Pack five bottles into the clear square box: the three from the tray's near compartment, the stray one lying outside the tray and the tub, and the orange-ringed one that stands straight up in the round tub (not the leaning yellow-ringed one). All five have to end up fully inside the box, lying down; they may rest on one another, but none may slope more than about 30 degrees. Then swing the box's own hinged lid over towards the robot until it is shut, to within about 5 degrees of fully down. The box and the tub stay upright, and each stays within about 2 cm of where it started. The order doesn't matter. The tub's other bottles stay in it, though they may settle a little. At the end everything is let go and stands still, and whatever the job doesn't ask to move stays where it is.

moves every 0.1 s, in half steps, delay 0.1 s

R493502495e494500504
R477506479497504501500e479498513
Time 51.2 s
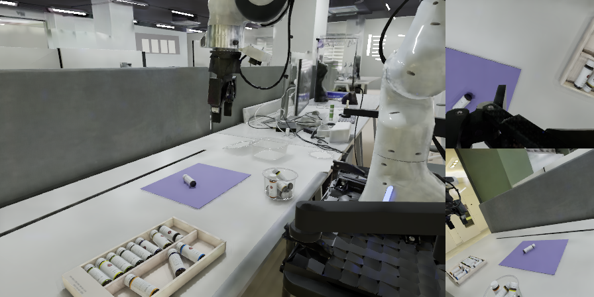C517 R498541426497600502470501404089e606426401

R452512455496508500500e455498524
R421522426494514499500e424498534
R394534398492520499500e389502538
R377552378491526496500e357510537
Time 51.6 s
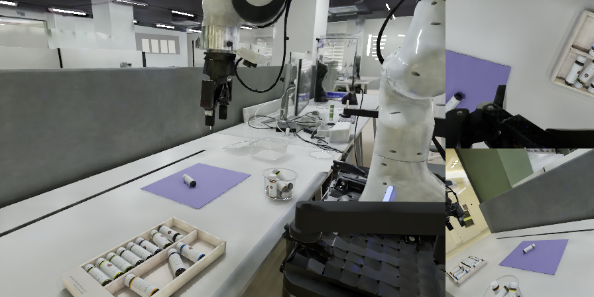C517 R491542416495600500466498406089e600426403

R369572361492528494500e334522525
R368592348495532491500e318538507
R375608338498532490500e312552485
R386620332501532492500e320566462
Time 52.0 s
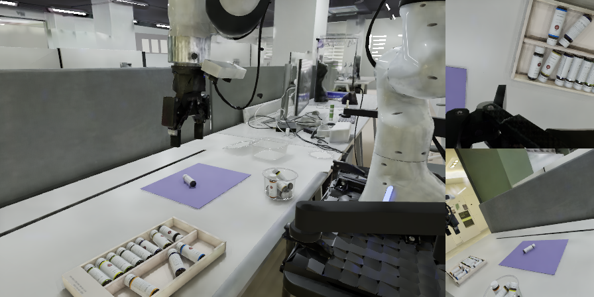C517 R475553393497600496453495412088e581429404

R402624336503532493500e336576441
R420622349507530494500e359580429
R437610371508526497500e386578427
R448590400509520500500e415568436
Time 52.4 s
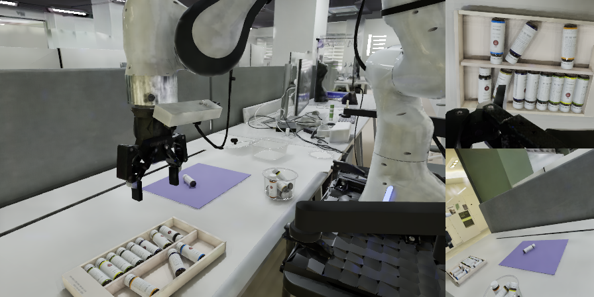C517 R466570367500600497441497419088e561437397

R460560436509514500500e442550453
R468532473506510501500e466532472
R475510498504506500500
R481498509504504502500
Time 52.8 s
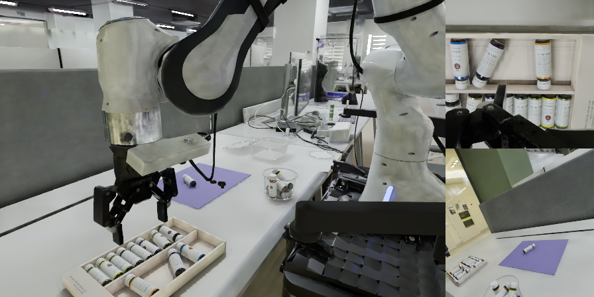C517 R462579358500600499437499422088e553444391

R484494511
R490496507
R493498506
R496498505
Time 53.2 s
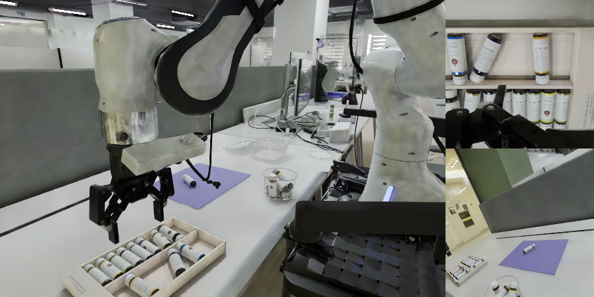C517 R461578359499600499437499423088e553444391

hold
hold
hold
hold
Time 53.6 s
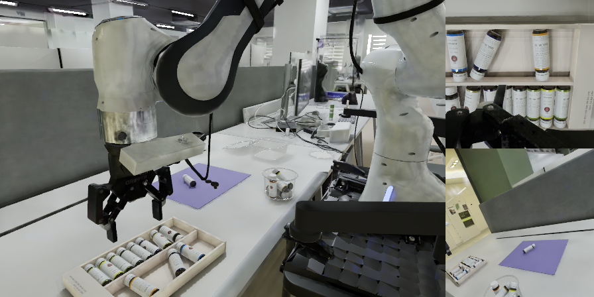C517 R460578359499600500436499423088e552444391

hold
hold
hold
hold
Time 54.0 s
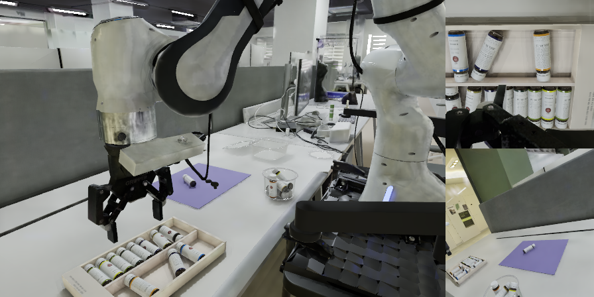C517 R461578359500600500436500423088e552444390

R503530493500494500460
R506560487500486500460
R506572485500482500460
R501590483497482501462
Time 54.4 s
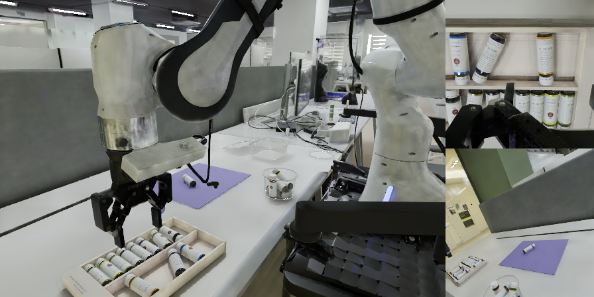C517 R462585359502600502439502421059e549447389

R497590483497484503472
R491584485496484505482
R490560487496488505492
R490548489496490505500
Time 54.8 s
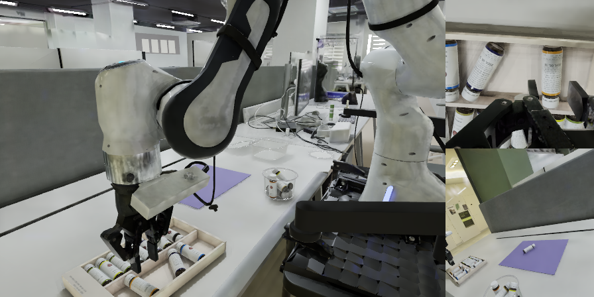C517 R463596358502600502442503418036e545452387

R490538489496492505500
R489534491496492505500
R491532491494494504500
R491530491494494504500
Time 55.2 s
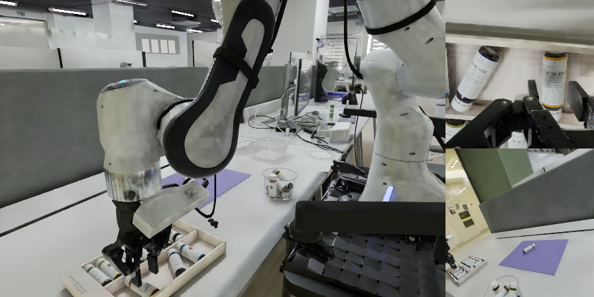C517 R463601358502600502443503418036e542456386

R492526492494494504500
R492524492494494504500
R492522492494494504500
R492520492496494505500
